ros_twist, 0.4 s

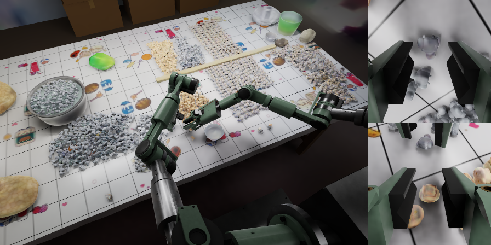R 596 164 29, 28 68 -68, 93 -38 1, 23. L 620 232 25, 5 4 -100, -75 66 -1, 30. Camera 3 437 973, 53 -23 -82, -40 -92 0

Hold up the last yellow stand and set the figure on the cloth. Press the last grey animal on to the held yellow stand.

right_twist: {linear: {x: -0.003, y: -0.003, z: -0.019}, angular: {x: 0.00, y: 0.00, z: 0.00}}
right_gripper: {position: 0.023}
left_twist: {linear: {x: 0.006, y: 0.001, z: -0.019}, angular: {x: 0.00, y: 0.00, z: 0.01}}
left_gripper: {position: 0.031}
